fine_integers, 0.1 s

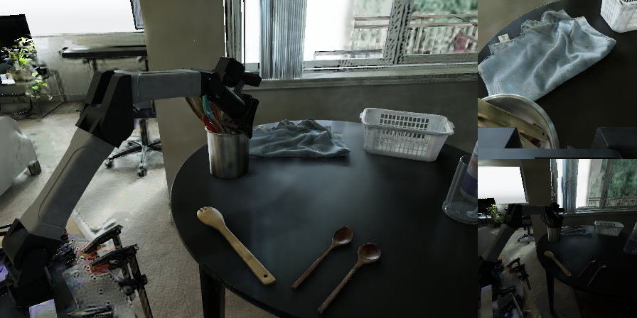R 613 83 146, 76 13 -64, 17 -99 0, 26. Camera 25 -575 518, 58 68 -46, 76 -65 -2
61315,8300,14626,-27711,-2328,-12947,2636

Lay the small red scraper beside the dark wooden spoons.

61181,8288,15289,-27621,-2338,-13064,2656
